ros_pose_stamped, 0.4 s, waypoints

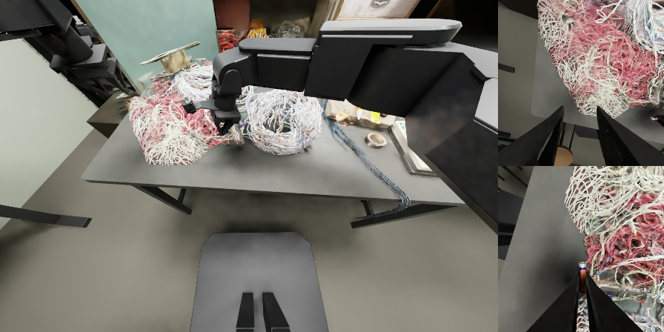R 546 115 71, -10 25 -96, 94 35 -1, 9. L 599 395 178, 17 2 -99, 19 -98 1, 49. Base. Camera 219 27 396, 51 1 -86, -1 -100 -1
right_pose: {position: {x: 0.5459, y: 0.1146, z: 0.0709}, orientation: {x: -0.567, y: -0.813, z: -0.074, w: 0.112}}
right_gripper: {position: 0.0092}
left_pose: {position: {x: 0.5994, y: 0.3949, z: 0.1777}, orientation: {x: -0.992, y: -0.094, z: -0.086, w: 0.004}}
left_gripper: {position: 0.0490}
base: {forward: 0.0000, left: 0.0000, turn_left: 0.000}

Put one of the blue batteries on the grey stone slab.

right_pose: {position: {x: 0.6033, y: -0.0304, z: 0.1067}, orientation: {x: -0.687, y: -0.714, z: -0.093, w: 0.098}}
right_gripper: {position: 0.0047}
left_pose: {position: {x: 0.5995, y: 0.3948, z: 0.1778}, orientation: {x: -0.992, y: -0.095, z: -0.085, w: 0.004}}
left_gripper: {position: 0.0499}
